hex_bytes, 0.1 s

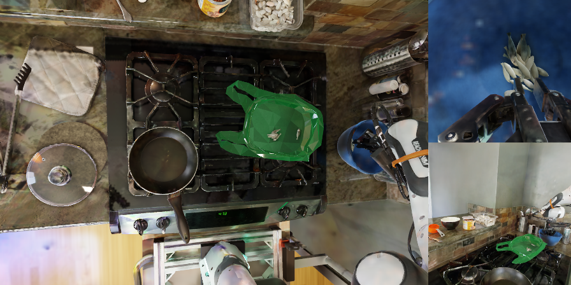R 720 729 -15, -1 100 0, -76 0 65, 20. Camera 770, 21 98 -1, 98 -21 0

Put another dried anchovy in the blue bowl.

800801782800800800C66
